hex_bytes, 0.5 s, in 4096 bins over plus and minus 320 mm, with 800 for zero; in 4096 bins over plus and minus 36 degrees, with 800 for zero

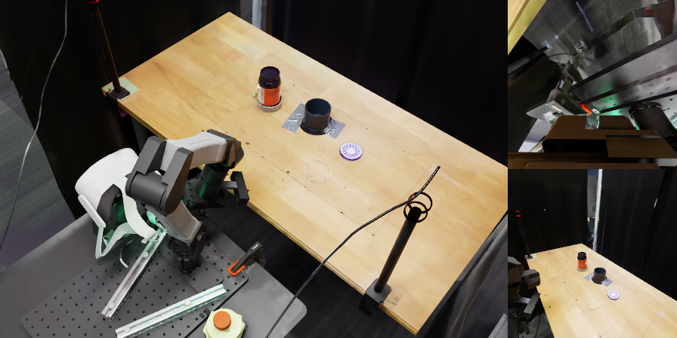R -189 1086 725, -36 93 -10, 23 -1 -97, 0. Camera 1137, 0 78 62, 100 0 0

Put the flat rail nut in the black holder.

7EE81987A7F27FA809FFF
